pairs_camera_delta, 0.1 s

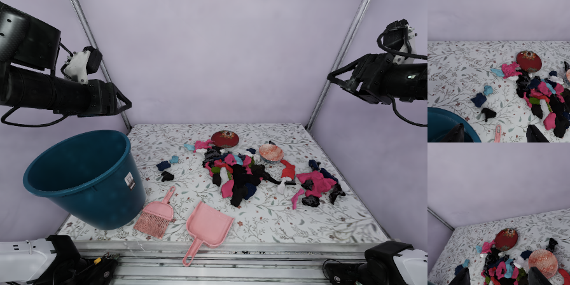R 304 -147 375, -35 -36 87, 88 20 43, 49. L -244 -94 396, 24 -8 97, 97 0 -24, 54. Camera 579, -1 -77 -64

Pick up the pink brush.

R: position x=-26 y=+31 z=+15 rotation rx=-6.2 ry=-10.2 rz=-1.1 grip=-1 | L: position x=+21 y=+29 z=+20 rotation rx=-1.6 ry=-7.7 rz=-2.2 grip=-1
